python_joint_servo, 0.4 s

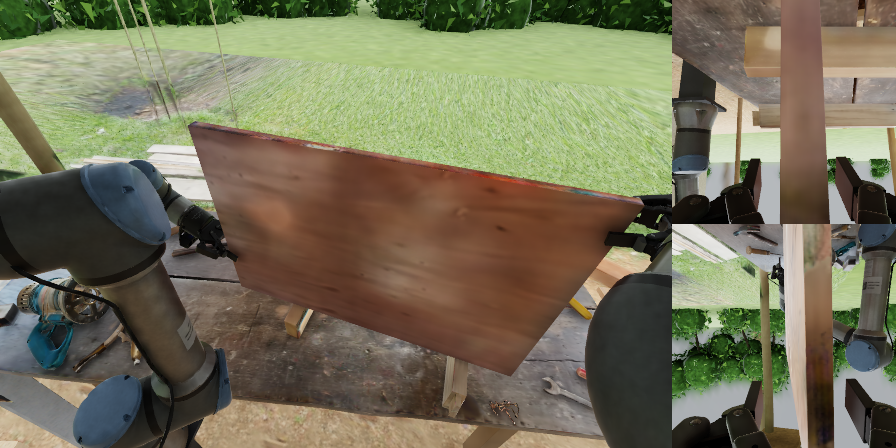R joints -131 -97 -68 -173 146 16, 306 -455 548, 15 97 -20, -99 16 -1, 58. L joints -54 -97 -108 -119 52 -26, 418 244 227, -14 -87 -46, 99 -15 -1, 53. Camera -113 -142 844, 74 16 -65, 22 -98 0
right.servo_j([-2.290, -1.698, -1.195, -3.024, 2.556, 0.285])
right.gripper.move(0.058)
left.servo_j([-0.938, -1.696, -1.876, -2.081, 0.908, -0.449])
left.gripper.move(0.053)

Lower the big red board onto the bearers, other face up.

right.servo_j([-2.289, -1.693, -1.199, -3.025, 2.557, 0.285])
left.servo_j([-0.930, -1.690, -1.822, -2.192, 0.897, -0.407])
left.gripper.move(0.052)
